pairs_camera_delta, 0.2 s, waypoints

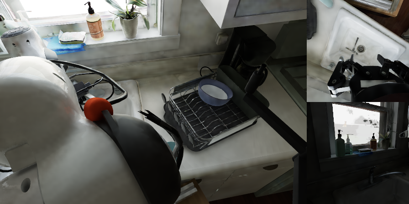R -305 54 727, 7 65 76, -78 51 -36, 88. Camera 835, 0 -62 -78

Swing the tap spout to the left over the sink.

position x=+15 y=-33 z=+42 rotation rx=+0.8 ry=-3.2 rz=-1.9
